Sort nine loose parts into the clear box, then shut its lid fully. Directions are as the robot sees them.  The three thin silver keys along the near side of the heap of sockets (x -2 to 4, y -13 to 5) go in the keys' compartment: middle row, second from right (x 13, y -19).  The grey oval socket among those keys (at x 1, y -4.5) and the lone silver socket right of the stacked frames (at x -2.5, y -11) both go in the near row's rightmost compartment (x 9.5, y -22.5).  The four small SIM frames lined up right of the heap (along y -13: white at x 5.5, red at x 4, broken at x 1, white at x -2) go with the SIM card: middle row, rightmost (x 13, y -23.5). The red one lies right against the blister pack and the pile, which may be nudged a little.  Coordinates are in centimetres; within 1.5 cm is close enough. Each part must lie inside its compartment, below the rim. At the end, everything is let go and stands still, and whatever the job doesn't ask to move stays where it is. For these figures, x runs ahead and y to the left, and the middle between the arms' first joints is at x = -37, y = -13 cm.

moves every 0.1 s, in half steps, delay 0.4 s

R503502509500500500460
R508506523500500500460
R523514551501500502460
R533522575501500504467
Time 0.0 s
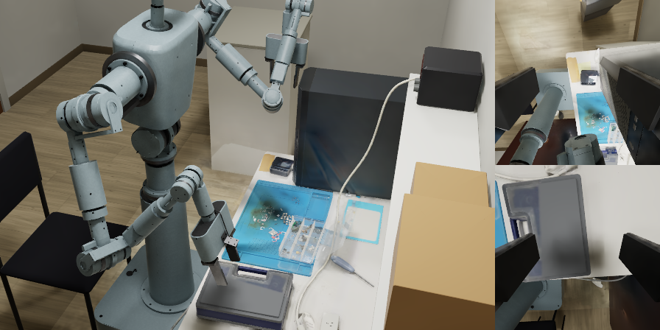C535 R487789534527596491466501406088e410780546 L533756755497600499593503463088e521743701

R543528601501498504481
R549532618501498504494
R552532622
R553532623501498504500
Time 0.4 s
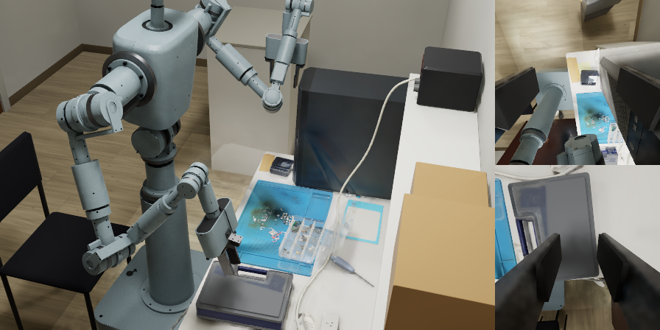C535 R492792544526596491465501406025e414781552 L533756755497600499593503463088e521743701

R551532624
R553530623501498504500
R550532622e540488564
R551532624501500504500
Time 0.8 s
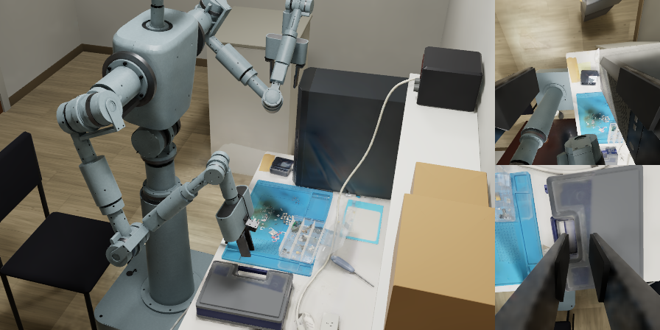C535 R503799569523597492465500406020e422781566 L533756755497600500593503463088e521743701

R544528612
R540526600501498504500
R528518571
R516510543e522492501
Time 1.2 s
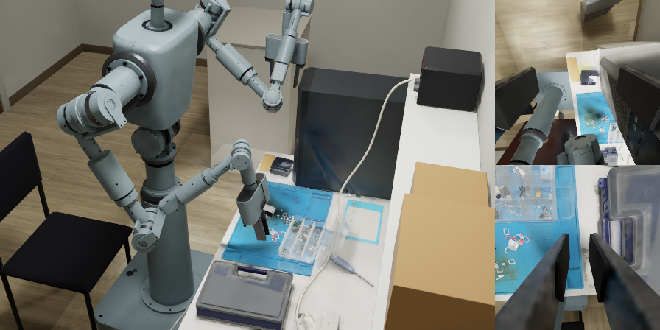C535 R515806595520598492465500406020e430779580 L533756755497600500593503463088e521743701

R506506521e515496488
hold
hold
hold
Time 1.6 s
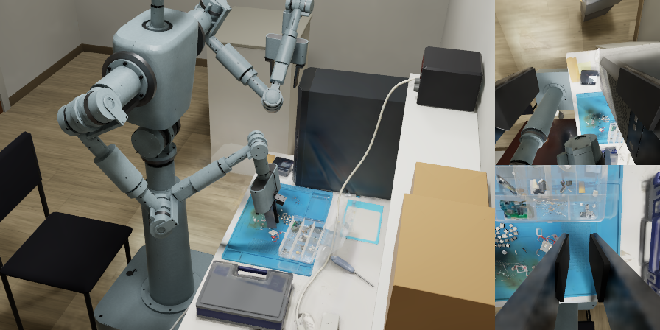C535 R521810611519598493466500406020e436776589 L533756755497600500593503463088e521743701

R493506517507530502500
R486510533514560503500
R481514543515570505500
R480516545515574507500e497490544
R482516545515576507500e502490529
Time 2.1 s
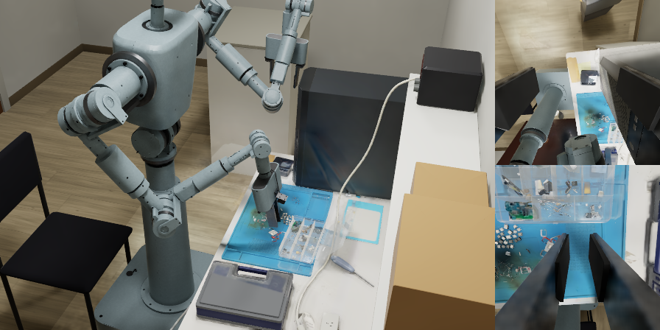C535 R521811612518598493457501410020e436776591 L533756755497600500593503463088e521743701

R487516534511576507500
R487518534510574509500
R485518535510576509500e501488532
R486518533507572508500e504492516
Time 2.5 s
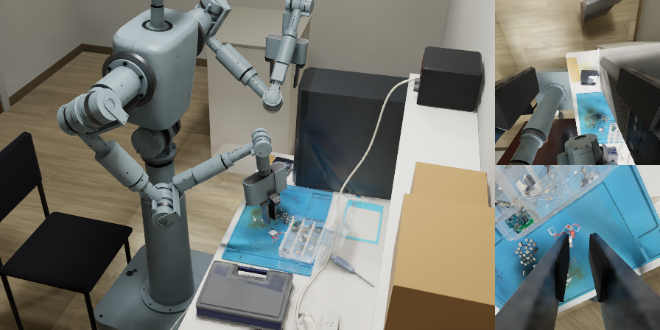C535 R518814621510599496414507450020e434774602 L533756755497600500593503463088e521743701

R490522525503566509500
R488538532502534506500
R484554540e485514486
R488552526e492520467
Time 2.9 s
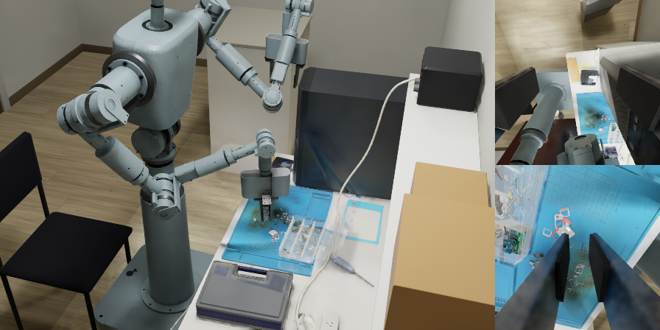C535 R515818627502600499400502507020e434771609 L533756755497600500593503463088e521743701

R494548506
R497532503
R498518501e505510466
R498508501e507510468
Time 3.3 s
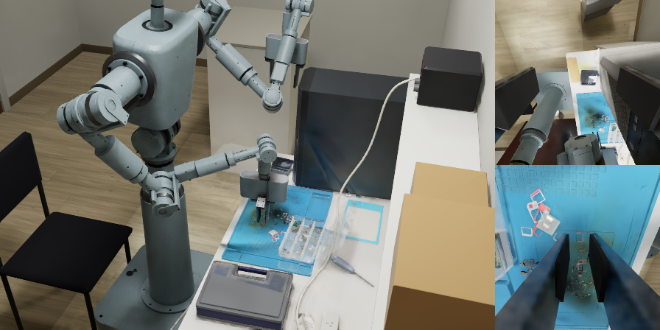C535 R512828634499600500402499522020e433772610 L533756755497600500593503463088e521743701

R501502496
hold
hold
R500502500
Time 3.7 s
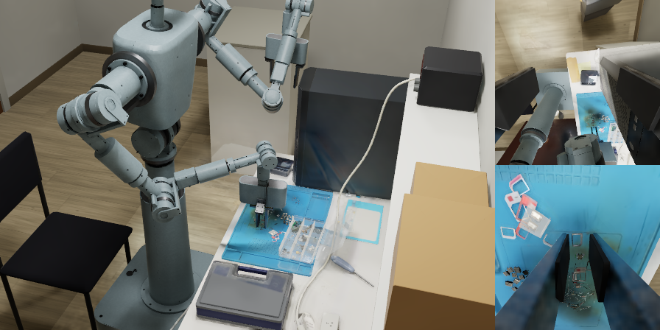C535 R512833634499600500402499522020e433773606 L533756755497600500593503463088e521743701

R500504500
R503504501
R503506501e513506466
Re515508459
R502504493
R501504497
R500504500
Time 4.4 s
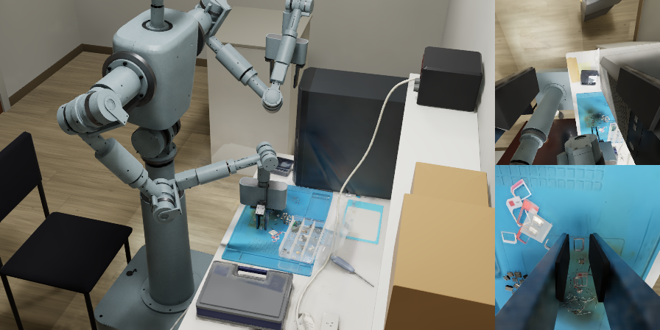C535 R512833636499600501402499522020e434774603 L533756755497600500593503463088e521743701

R500504500e509504471
R500506500e513504466
R502506495
R500504500
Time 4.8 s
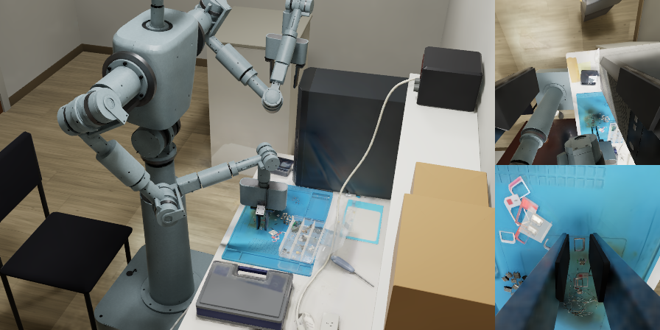C535 R513834635499600500402499522020e436774598 L533756755497600500593503463088e521743701

R500504500
R500504500e509502478
R500500500
R500500500
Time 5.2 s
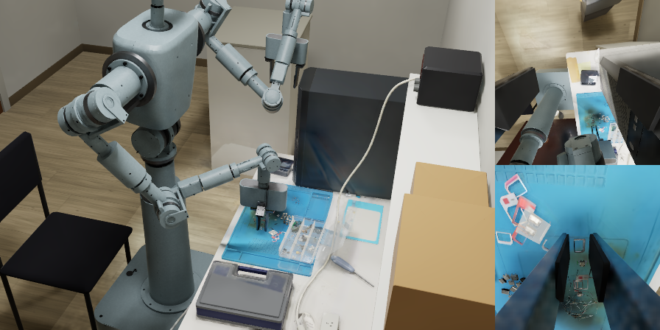C535 R512835635499600500402499522020e437775595 L533756755497600500593503463088e521743701

hold
R498498501
hold
hold
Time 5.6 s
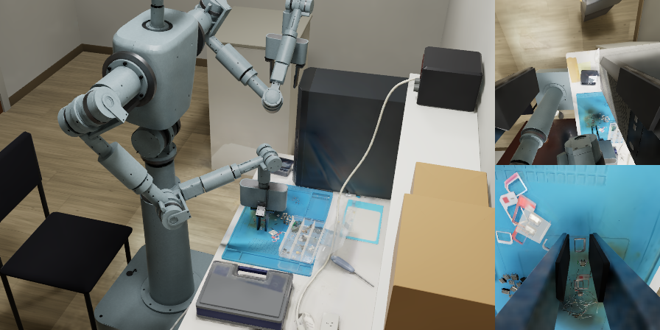C535 R513835635499600500402500522020e439775593 L533756755497600500593503463088e521743701

hold
hold
R500500500500500500488
R500498500500500500488
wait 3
R501472497
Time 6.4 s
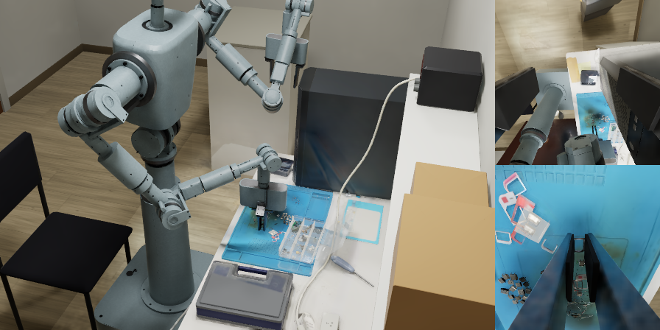C535 R512835635499600500402500522010e439775593 L533756755497600500593503463088e521743701

R503446497
R517430481
R528422465
R534444460502472499500e549482448
R534470460502444499500e552482430
R538482446499430498500
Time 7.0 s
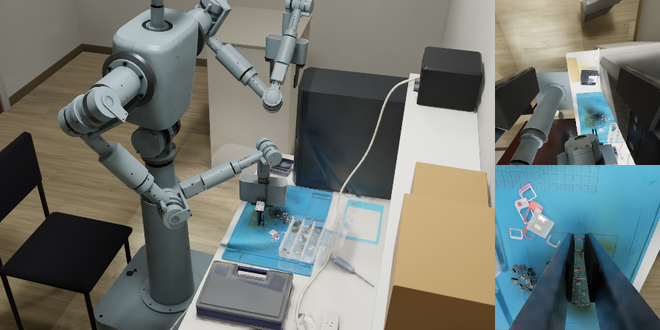C535 R513825633499600500402499522010e442773591 L533756755497600500593503463088e521743701

R540488441499420498500
R549494429499418498500
R556500420499416498500
R553502423499418498500
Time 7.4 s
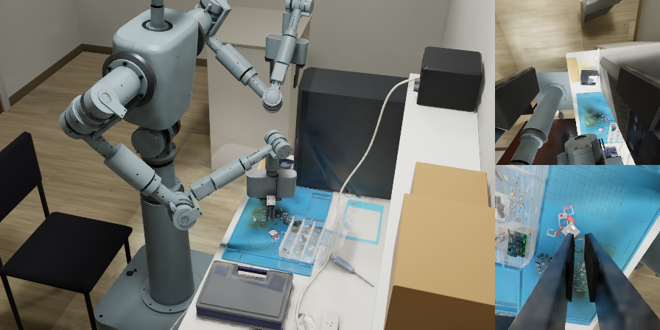C535 R520817624499600501401499484010e452769580 L533756755497600500593503463088e521743701

R548502432497420499500
R537504444497434499500e517480471
R531506455500446500500e509488484
R524516466501472502500
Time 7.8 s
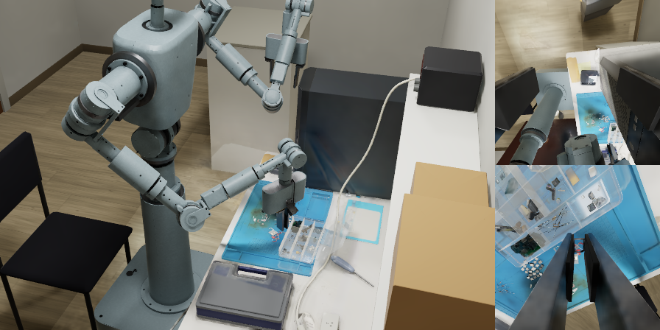C535 R531816610500600501432501426010e459763566 L533756755497600500593503463088e521743701

R521522469
R509520484
R501516496e490512514
R500508500e491510516
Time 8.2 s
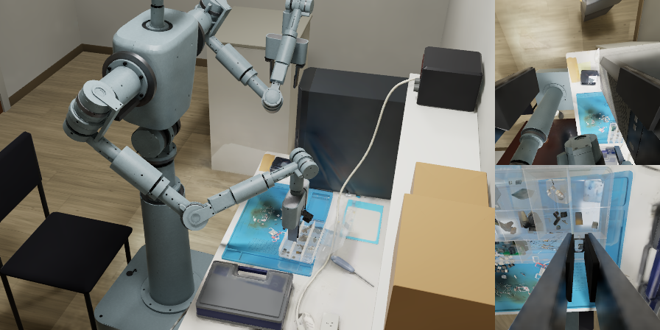C535 R538818599500600501466501406010e463759559 L533756755497600500593503463088e521743701

R499502504
hold
hold
hold
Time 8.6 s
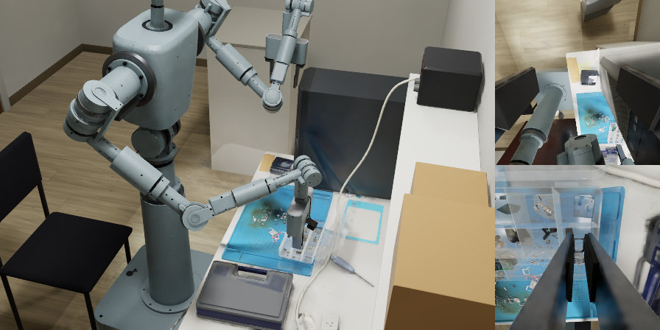C535 R539822597500600500466500406010e463760560 L533756755497600500593503463088e521743701

R499506498
R501510496
R501510497
R500508500
R500506500e492510513
R500508500e491510516
R497514503
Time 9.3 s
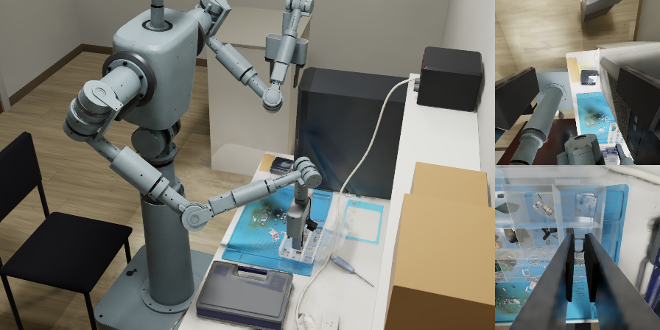C535 R540823597500600500466500406010e462760561 L533756755497600500593503463088e521743701

R498516501
R500516500
R498516501
R498508501500500500505
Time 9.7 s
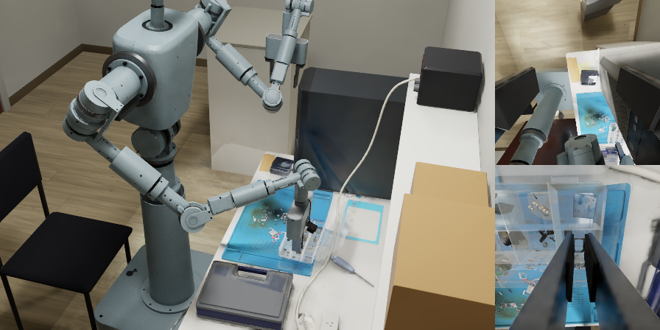C535 R539825597500600500466500406010e461761562 L533756755497600500593503463088e521743701

R500502500500498500505
hold
Re494504508
Re494506508
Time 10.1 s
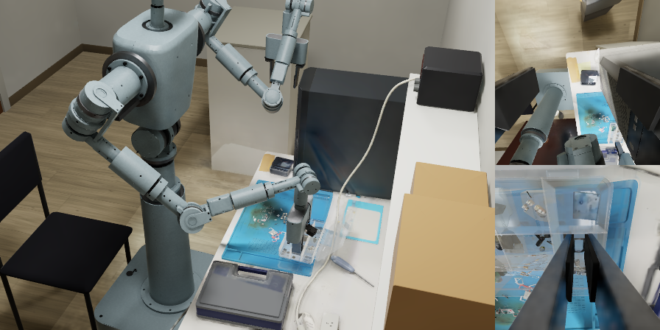C535 R539828597500600500466500406013e460762563 L533756755497600500593503463088e521743701

hold
hold
hold
hold
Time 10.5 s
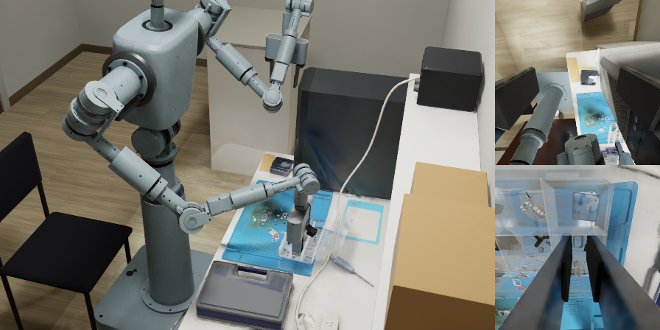C535 R540828597500600500467500406014e460762563 L533756755497600500593503463088e521743701

hold
R500492500
R500486500
R502484499
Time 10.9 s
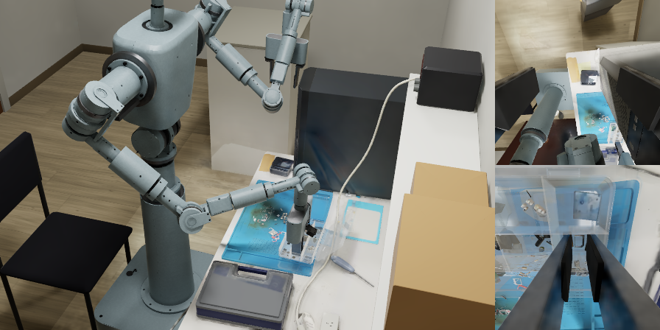C535 R540828597500600500467500406014e460762564 L533756755497600500593503463088e521743701

R502484499
R502482499
R500480500
R495466510e499502515
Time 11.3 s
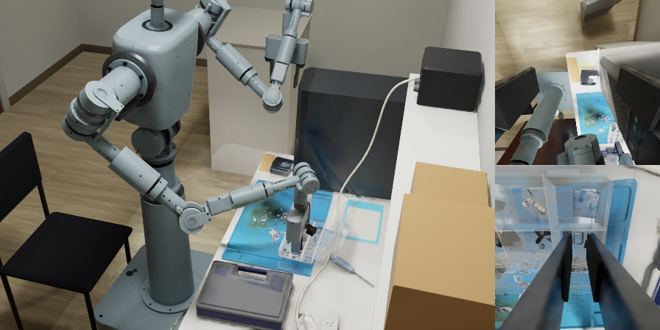C535 R539826597500600500467500406014e460762564 L533756755497600500593503463088e521743701

R492454518e499502522
R475468554502520499506
R458486579500540500506
R449498595500542500500
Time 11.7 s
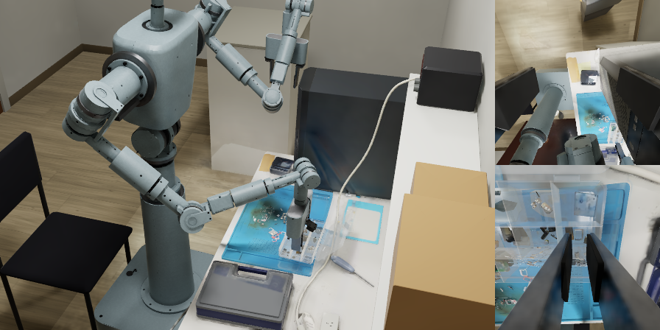C535 R539821597500600499467499406014e461762565 L533756755497600500593503463088e521743701

R445504601502540499500
R446518598502546499500
R450528592500552500500
R458544572501528502500
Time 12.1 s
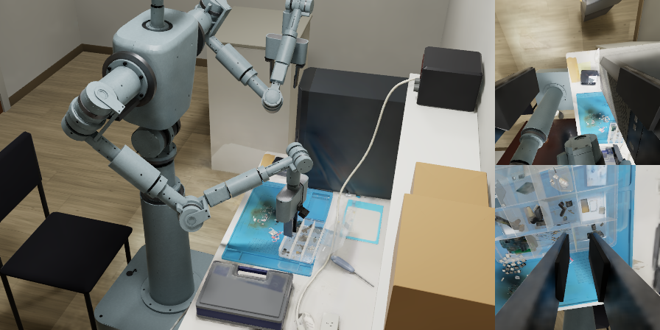C535 R531816612500600500445500417020e457765575 L533756755497600500593503463088e521743701

R466556555e474514516
R480554528e486510497
R493546509
R496530501
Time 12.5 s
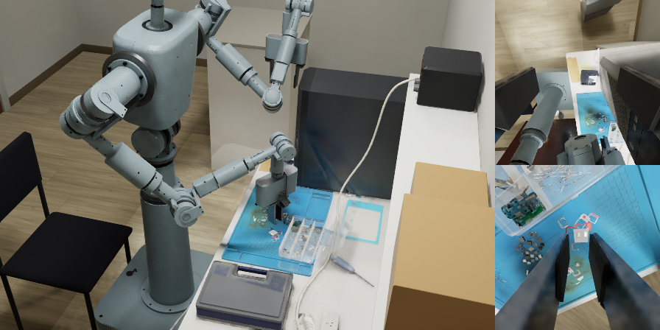C535 R521822631500600501422501437020e449770588 L533756755497600500593503463088e521743701

R498518501
R500508500
Re504500488
Re506500487
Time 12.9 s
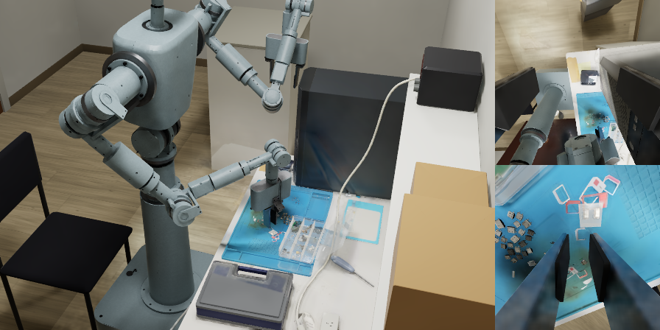C535 R518832635499600501422500437020e447771589 L533756755497600500593503463088e521743701

hold
hold
hold
R502502499
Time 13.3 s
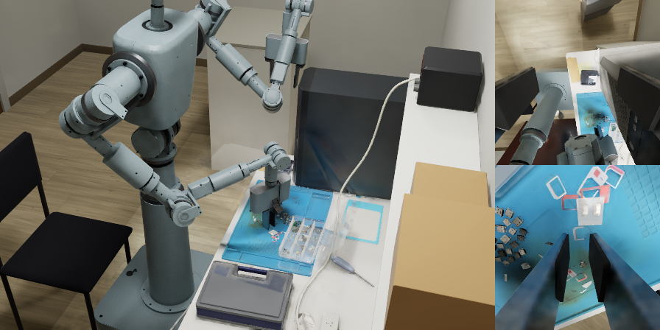C535 R518833635499600501422500437020e446771589 L533756755497600500593503463088e521743701

R501504497
R501504497
R502504499
R500504500e508498482
R500506500e510498480
R502506495
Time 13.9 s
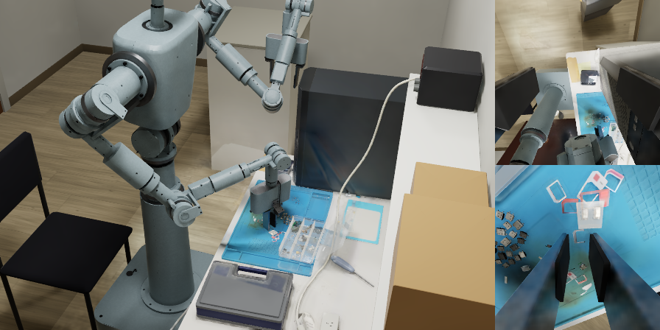C535 R518834634499600500422500437020e447771587 L533756755497600500593503463088e521743701

R501504497
R502504499
R500506500
R500506500
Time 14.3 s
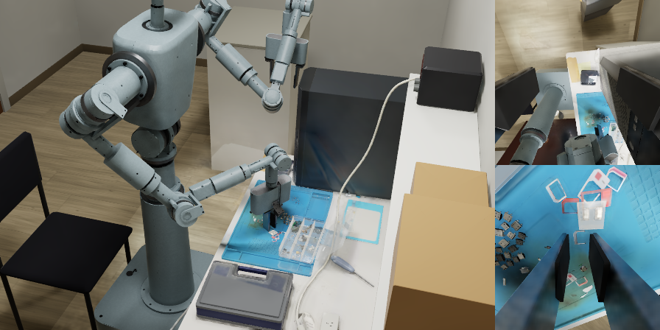C535 R518834634499600501422500437020e448771586 L533756755497600500593503463088e521743701

R500500500
R500500500
hold
R500498500
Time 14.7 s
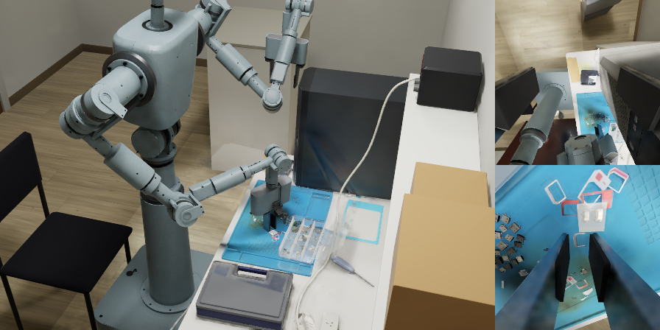C535 R519835634500600501422500437020e448771586 L533756755497600500593503463088e521743701

R499498498
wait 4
R500500500500500500487
R500500500500500500487
hold
hold
hold
R500474500500500500505
R501448497
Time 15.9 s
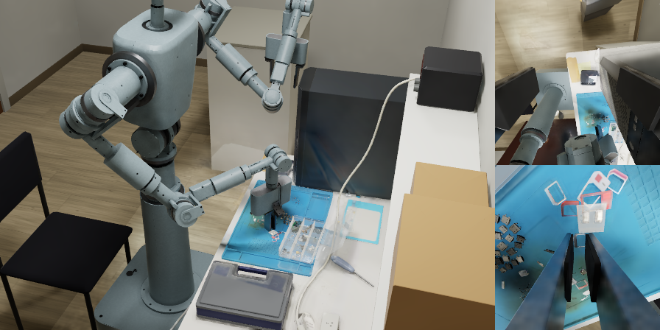C535 R519835634500600500422500437011e448771585 L533756755497600500593503463088e521743701

R517426477
R529412456
R546436426499472498500
R557464405499444498500
R558484396499448498500
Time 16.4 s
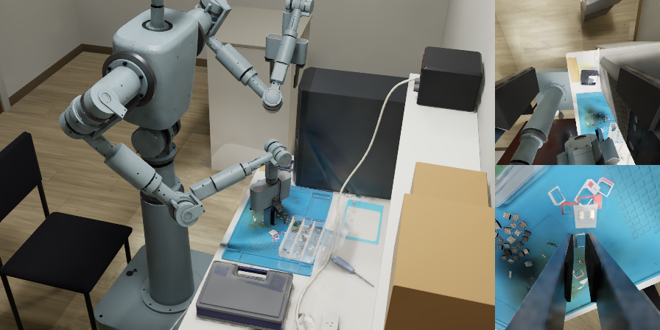C535 R519825632499600500422499437011e451769582 L533756755497600500593503463088e521743701

R557498399499456498500
R548506415500462500500
R538510429500466500500
R527518450497484499500
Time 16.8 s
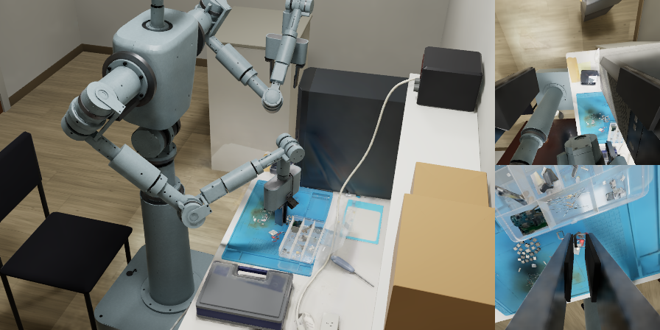C535 R530815614500600501446501416011e459764571 L533756755497600500593503463088e521743701

R518526466
R507522485e492508513
R501516497e490512520
R498510505
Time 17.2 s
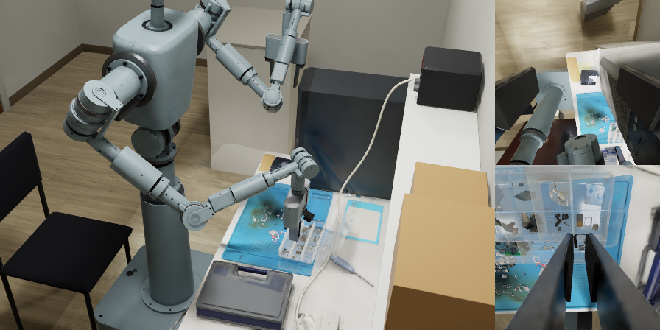C535 R539818599501600500467500406011e462760561 L533756755497600500593503463088e521743701

hold
hold
hold
R500504500
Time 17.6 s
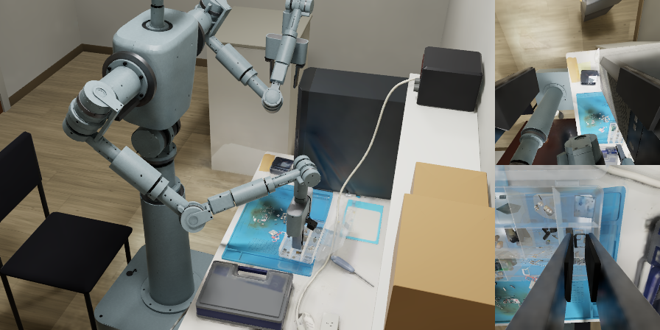C535 R539822597500600499467500406011e462761562 L533756755497600500593503463088e521743701

R500510500
R500510500
R500508500
R500508500
R498508501e494508513
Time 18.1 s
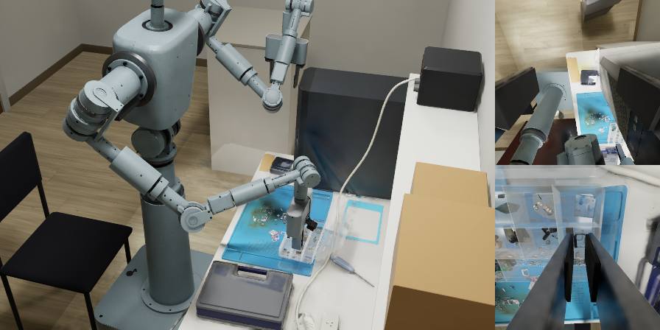C535 R539823597501600500466500406011e461761562 L533756755497600500593503463088e521743701

R498512501e491508516
R499516503
R500516500
R500516500
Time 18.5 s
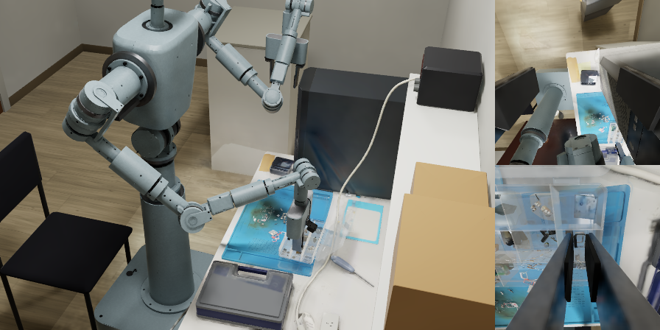C535 R540825597501600499467499406011e461762563 L533756755497600500593503463088e521743701

R500508500500498500514
R498502501500498500505
R500500500500500500495
hold
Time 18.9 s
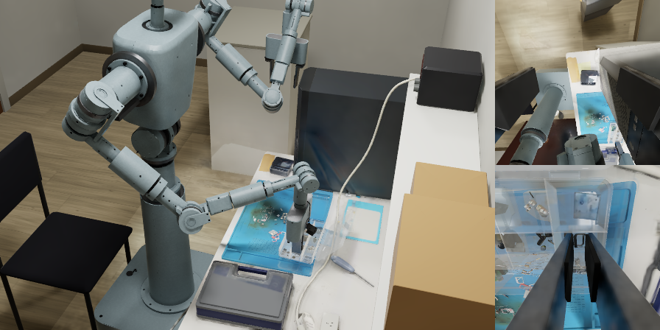C535 R540828597501600500466500406011e460763565 L533756755497600500593503463088e521743701

hold
hold
hold
hold
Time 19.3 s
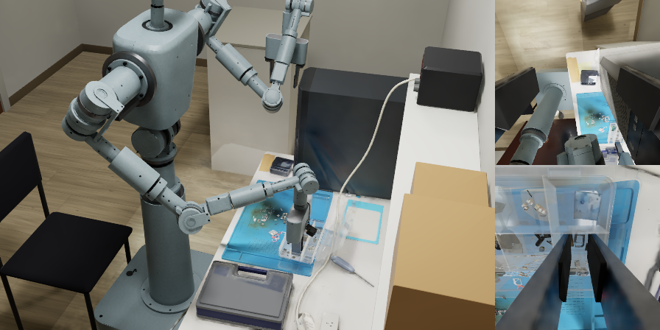C535 R539828597500600500467500406017e460763565 L533756755497600500593503463088e521743701

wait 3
R500494500
R500486500
R500484500
R502482499
R502480499
R502480499
R497466514e502498518
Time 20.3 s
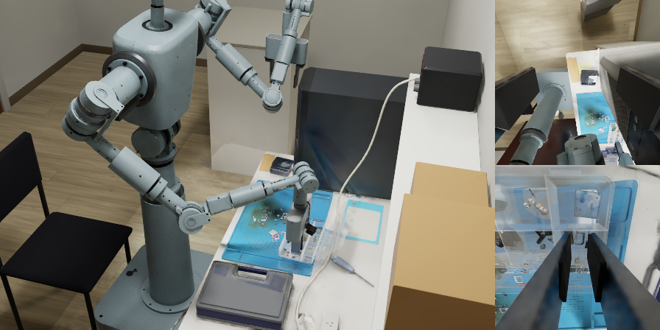C535 R539826597500600500468500405017e460763565 L533756755497600500593503463088e521743701

R492452526e505498526
R481466566502494499493
R469486598502488499493
R463498615500486500500
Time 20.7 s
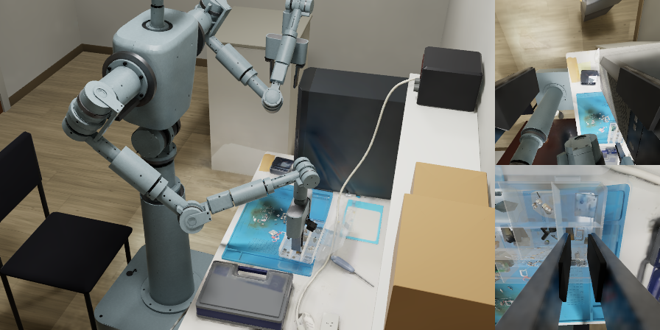C535 R539821597500600499467499406017e461762566 L533756755497600500593503463088e521743701

R460504619500486500500
R460512619500484500500
R460518614500482500500
R468538594500488500500
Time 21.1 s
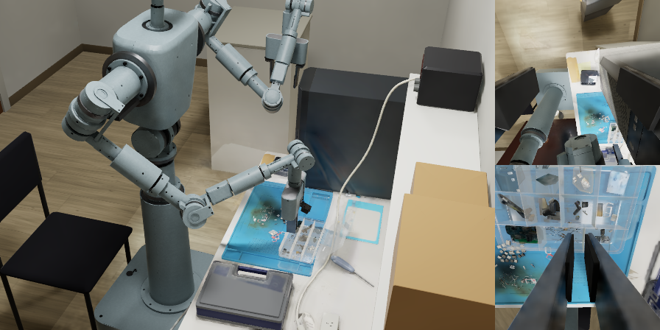C535 R533816616500600500473500404010e460763575 L533756755497600500593503463088e521743701

R474554575
R482556545
R490552519e496504499
R495536504e504500488
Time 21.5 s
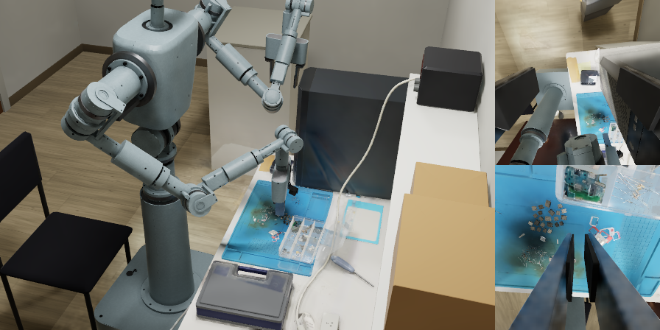C535 R526821640501600500484500401010e458764587 L533756755497600500593503463088e521743701

R499520498
R500510500
hold
hold
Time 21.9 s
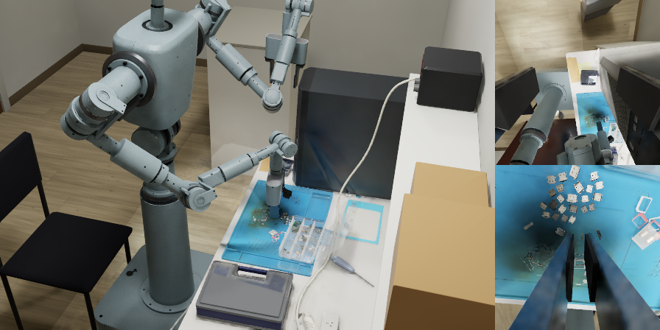C535 R523832646500600500485500401010e456765592 L533756755497600500593503463088e521743701

hold
R499502498
R499504498
R500504500
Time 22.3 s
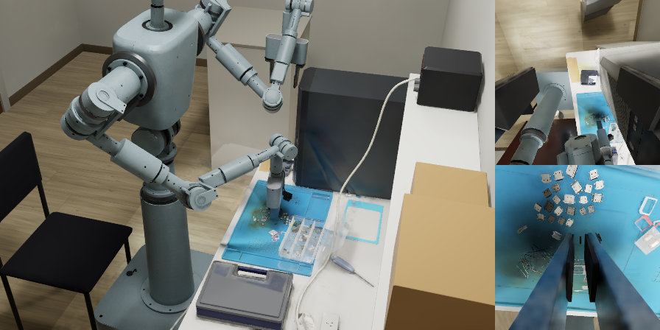C535 R523833646501600500484500401010e456765591 L533756755497600500593503463088e521743701

R499504498
R499504498e510496486
R499506498e511496483
R503504497
R502504499
R500506500
R499506498
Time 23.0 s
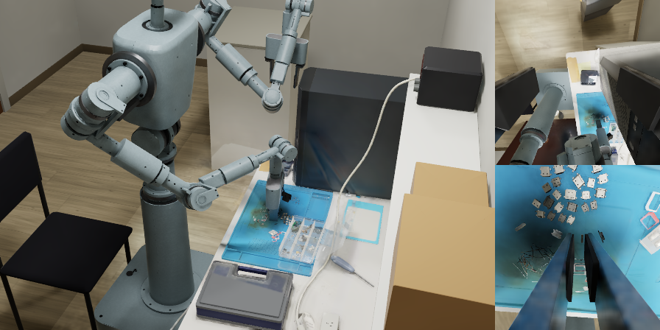C535 R523834646500600500485500401010e456765590 L533756755497600500593503463088e521743701

R498504501
R498504501
R500500500
R500500500
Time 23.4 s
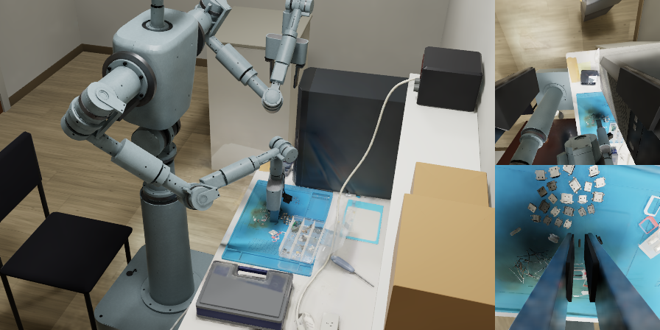C535 R523835645501600500484500401010e457764589 L533756755497600500593503463088e521743701

R500500500
R499498498
R497496499
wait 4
R500500500500500500495
R500500500500500500495
